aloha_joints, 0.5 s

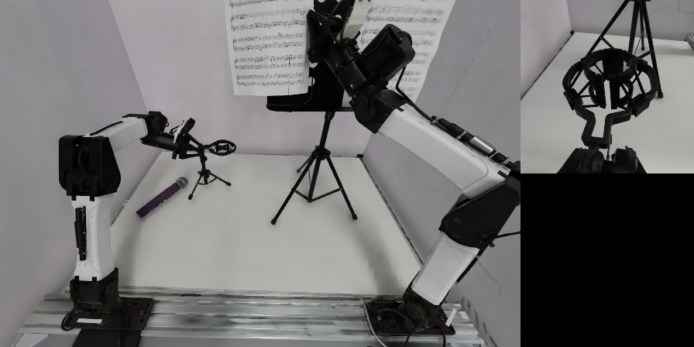R joints 38 100 114 20 2 -3, 397 -98 641, 69 49 54, -57 82 -2, 9. L joints -1 126 114 -58 69 67, 470 233 228, 10 -93 -35, -99 -11 2, 35. Camera -169 14 676, 76 -1 -66, 1 -100 2
[-0.017, 2.196, 1.991, -1.009, 1.201, 1.178, 0.37, 0.668, 1.745, 1.982, 0.344, 0.042, -0.048, 0.09]

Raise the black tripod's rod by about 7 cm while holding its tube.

[-0.017, 2.196, 1.992, -1.009, 1.201, 1.178, 0.00, 0.578, 1.641, 1.851, 0.379, -0.014, -0.007, 0.00]
